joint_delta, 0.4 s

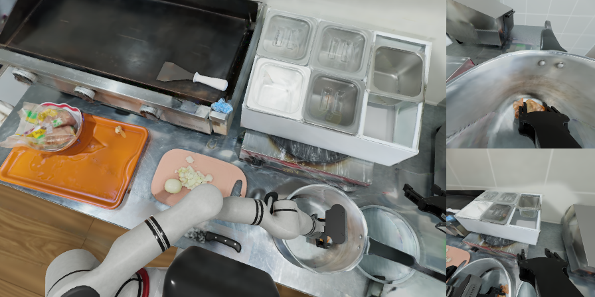R joints 2 51 -57 -95 -84 -78 170, 409 -407 310, 71 22 -67, 29 -96 0, 62. L joints -104 -125 145 40 86 34 191, 273 -301 43, 8 -61 -79, -99 -13 0, 48. Camera 146 20 901, 34 11 -93, 31 -95 0

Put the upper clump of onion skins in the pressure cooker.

R500500500500500500500501 L502498500502500500500493
